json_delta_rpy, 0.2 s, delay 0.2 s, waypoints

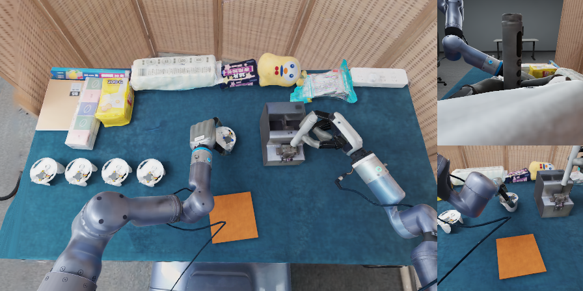R 493 -170 233, -9 100 4, 100 9 -1, 19, tips 2 99 118, -11 118 144, -13 82 82, -29 80 72, -47 77 73. L 528 44 57, 22 -60 -77, 94 34 0, 94, tips -1 66 146, 10 153 154, 20 77 85, 31 83 75, 48 83 70. Camera 215 17 829, 35 5 -94, 9 -100 -1

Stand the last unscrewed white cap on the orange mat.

{"right": {"position": {"x": -0.4, "y": 0.4, "z": 0.7}, "rotation": {"roll": 0.4, "pitch": -0.2, "yaw": 0.1}, "grip": 0.00, "thumb": {"thumb_x": -0.1, "thumb_y": -0.1, "thumb_z": 0.3}, "index": {"index_x": 0.0, "index_y": -0.1, "index_z": 0.0}}, "left": {"position": {"x": 0.5, "y": 1.7, "z": -0.4}, "grip": 0.96, "thumb": {"thumb_x": 0.0, "thumb_y": 0.9, "thumb_z": -0.3}, "index": {"index_x": 0.1, "index_y": -0.7, "index_z": 0.1}}}
